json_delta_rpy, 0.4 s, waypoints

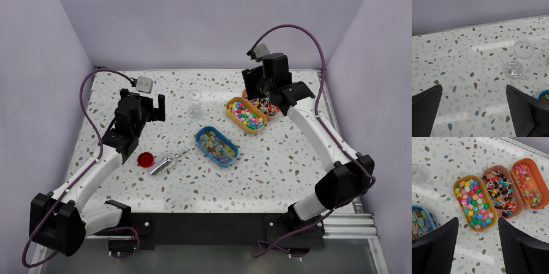R 414 -161 279, 79 19 -58, 33 -94 14, 52. L 373 205 246, 95 -14 -26, -15 -99 -4, 87. Camera -170 11 974, 48 0 -88, 0 -100 0

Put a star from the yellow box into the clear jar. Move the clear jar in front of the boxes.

{"right": {"position": {"x": 64.6, "y": 24.0, "z": -143.5}, "rotation": {"roll": -4.6, "pitch": 28.1, "yaw": 1.1}, "grip": 0.34}, "left": {"position": {"x": 49.1, "y": -87.5, "z": -70.1}, "rotation": {"roll": 1.1, "pitch": 14.2, "yaw": -12.8}}}
